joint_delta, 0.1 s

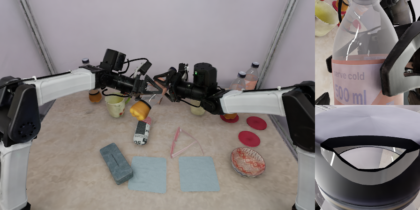R joints 36 113 79 27 -22 66, 439 0 242, 52 84 -12, 25 -29 -92, 61. L joints -30 119 102 -21 55 -19, 397 15 226, -1 -93 -36, -62 -27 74, 93. Camera -170 3 654, 76 0 -65, 0 -100 0

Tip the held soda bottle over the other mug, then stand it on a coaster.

R487467480496486522472 L525498520412520538502
